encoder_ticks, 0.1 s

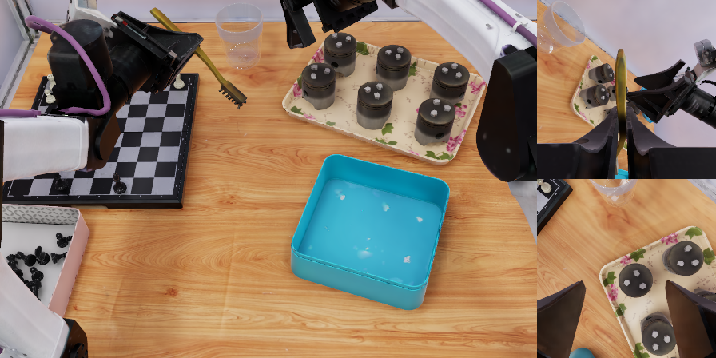R joints 29 137 134 -39 -11 -7, 529 16 163, 55 52 -65, 67 -75 -3, 82. L joints -6 85 41 40 14 -60, 435 187 213, 94 -34 -8, -10 -48 87, 7. Camera -245 9 765, 62 8 -78, 6 -100 -5
2375,3603,3578,1604,1919,1969,82,1981,3020,2513,2504,2208,1369,7

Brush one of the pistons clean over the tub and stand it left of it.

2368,3641,3530,1641,1912,1912,82,2056,3071,2498,2622,2203,1141,0
